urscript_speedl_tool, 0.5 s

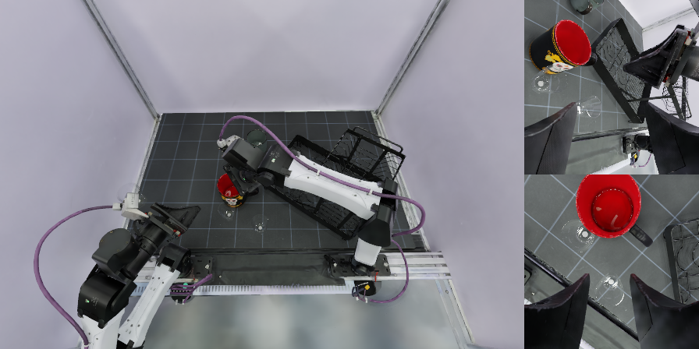R -70 630 329, -41 81 43, 77 6 63, 40. L -212 584 218, 37 25 89, 59 -81 -2, 68. Camera 856, -2 87 50, 100 2 0

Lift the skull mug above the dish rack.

speedl(in_tool([0.002, -0.065, 0.117, 0.00, -0.02, -0.13]), a=5) # right
rq_move(141) # right
speedl(in_tool([0.002, 0.002, 0.001, 0.00, 0.00, 0.00]), a=5) # left
rq_move(63) # left
